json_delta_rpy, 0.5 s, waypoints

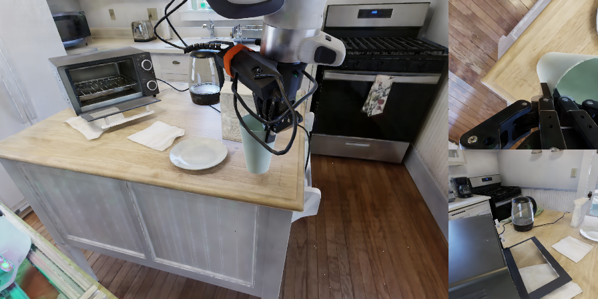R 436 -402 151, 7 11 -99, 52 85 13, 4. Camera 15 -555 408, 71 45 -55, 52 -85 -3

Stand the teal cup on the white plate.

{"arm": {"position": {"x": 10.8, "y": 150.9, "z": 2.1}, "rotation": {"roll": 0.2, "pitch": 0.5, "yaw": -0.1}, "grip": 0.00}}
